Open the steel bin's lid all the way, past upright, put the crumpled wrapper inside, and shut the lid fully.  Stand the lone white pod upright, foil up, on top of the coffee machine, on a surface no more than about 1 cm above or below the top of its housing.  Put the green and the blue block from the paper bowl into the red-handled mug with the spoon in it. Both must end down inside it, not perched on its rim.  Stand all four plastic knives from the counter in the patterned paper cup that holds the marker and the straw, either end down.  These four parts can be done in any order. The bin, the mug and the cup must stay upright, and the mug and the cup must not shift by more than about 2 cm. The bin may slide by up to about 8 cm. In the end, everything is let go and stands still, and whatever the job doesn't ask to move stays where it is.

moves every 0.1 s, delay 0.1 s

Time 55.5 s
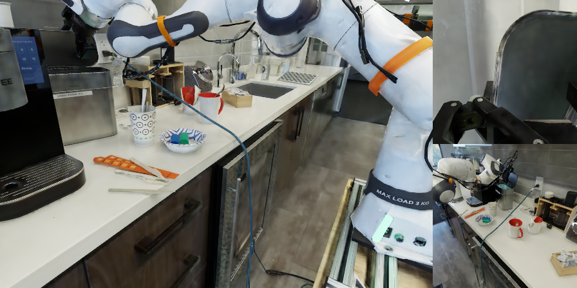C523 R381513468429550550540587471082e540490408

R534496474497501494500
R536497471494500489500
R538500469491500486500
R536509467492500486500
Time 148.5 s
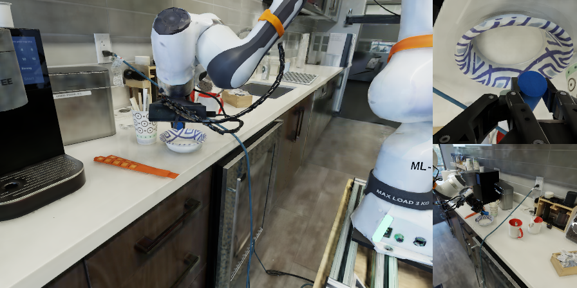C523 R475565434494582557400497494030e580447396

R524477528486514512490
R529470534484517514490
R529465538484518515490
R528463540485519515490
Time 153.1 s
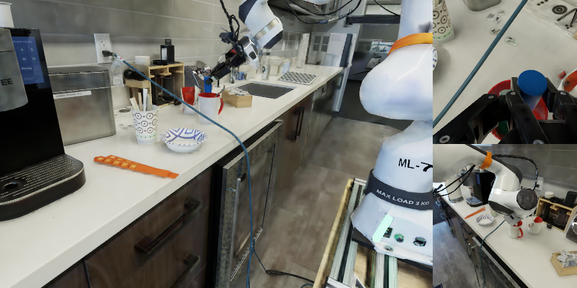C523 R492545505426564481478503597030e597457423

R500525504503500500490
R500519504504500500490
R500512504504501500490
R500508504504501500490
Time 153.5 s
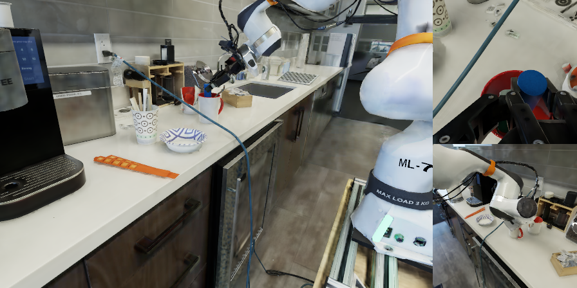C523 R492552505426564480478504597030e597459425

R500506504504501500514
R501506503504500500508
R501506503504500500508
R501506503504500500500
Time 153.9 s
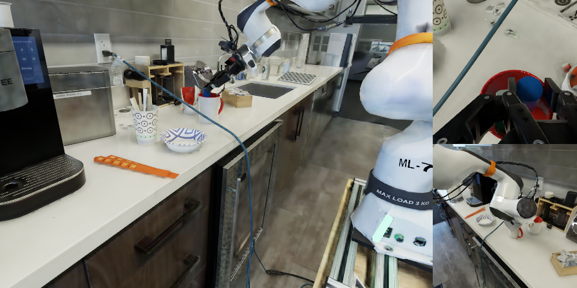C523 R492552506426564481478503597037e597459426

R501506502
R500505501
R500503500
hold
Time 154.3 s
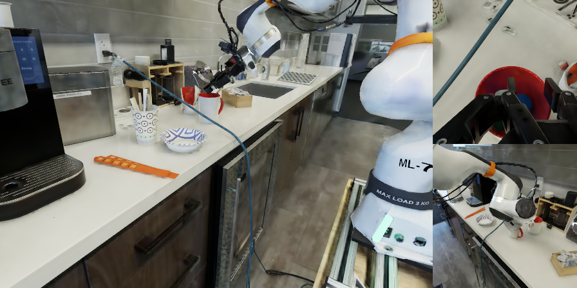C523 R492553506426565483477500597037e597459426

hold
hold
hold
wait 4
R500496500
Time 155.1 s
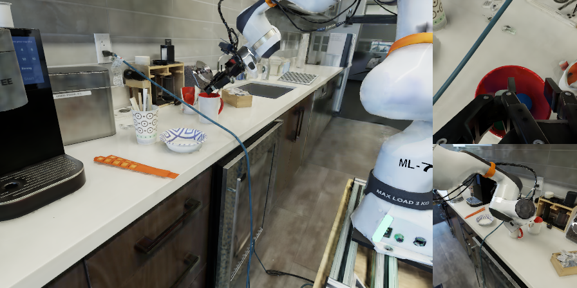C523 R492554506426565483478500597037e597459426

R500492500
R501481499
R502470498
R508454490500500500540
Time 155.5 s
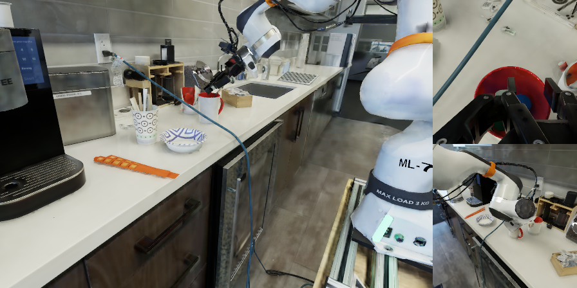C523 R492552507425565484478499598037e597458424

R514443481499500500540
R521440473498500499539
R528444466497500498530
R527459465497500497521
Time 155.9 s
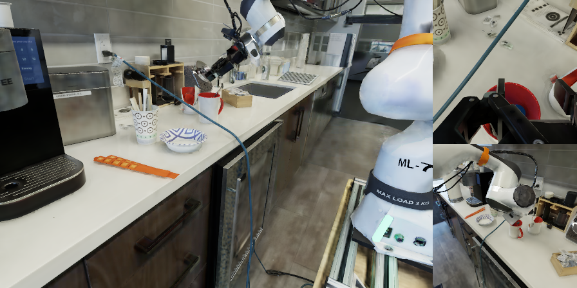C523 R494536505424563485478497597068e597453417

R524472468497500497512
R517486474496501497500
R512495480496500498500
R509499485496500498500
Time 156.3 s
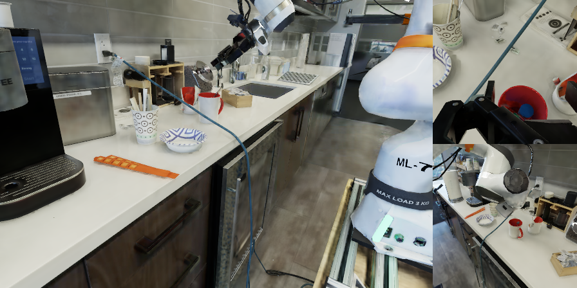C523 R498529500424564485478497598080e598447409

R507500488496500498500
R506499489497500499500
R505498490497500499500
R505497491497500499500
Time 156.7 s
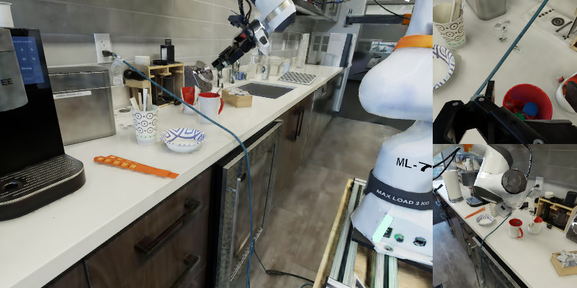C523 R499530498425564484478498598080e598447407

R504497494
R502498496
hold
hold
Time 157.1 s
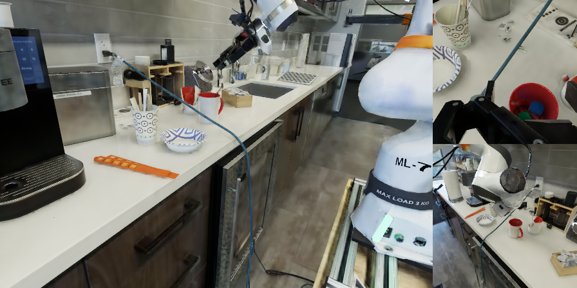C523 R500529497425564483478500598080e598446406

hold
hold
R500500502
R500500502
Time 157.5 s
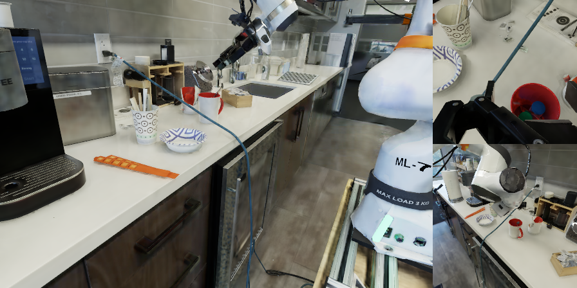C523 R500529496425564483478501598080e598446406

R500500502
R500500502
R499500502
hold
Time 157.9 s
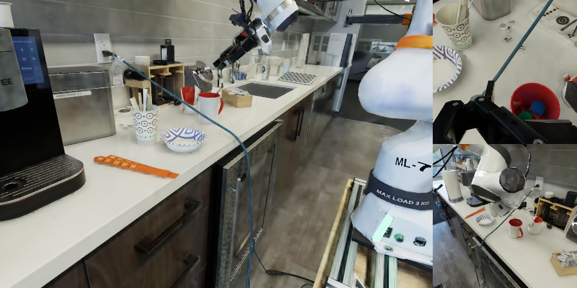C523 R500529496425564483478501598080e598446406

hold
hold
hold
hold
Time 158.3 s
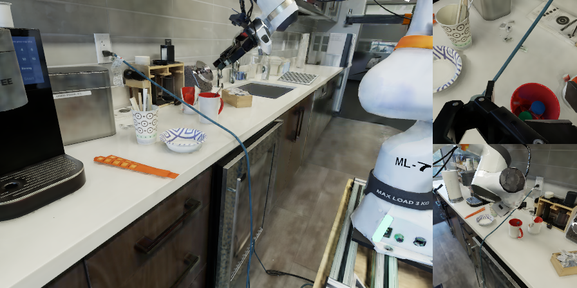C523 R500529496425564483478501598080e598446406

hold
hold
hold
hold
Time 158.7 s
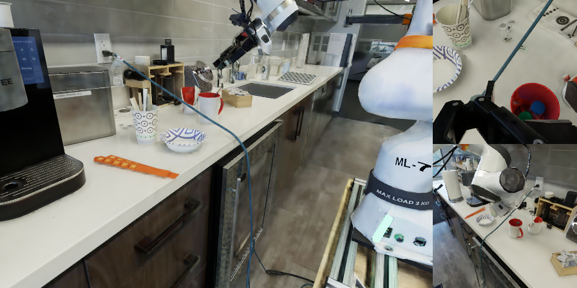C523 R500529496425564483478501598080e598446406

done
